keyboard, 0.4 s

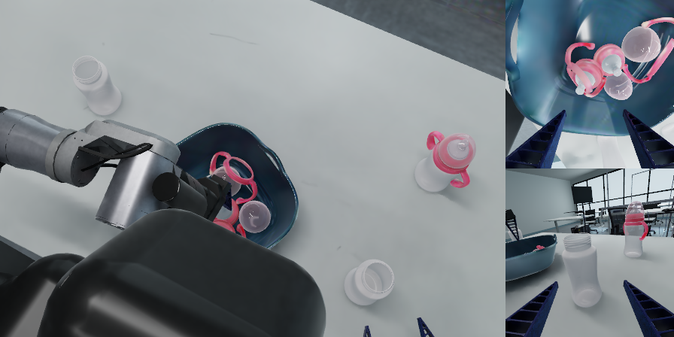R 232 938 34, -15 1 99, 98 10 15, 89. L -63 918 197, 23 97 3, 51 -15 85, 75. Camera 1037, 0 95 31, 100 0 0

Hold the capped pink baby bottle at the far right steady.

R> d16 r11 w6 i1 q3 L> d3 r9 w4 k1 e1 l2 z2
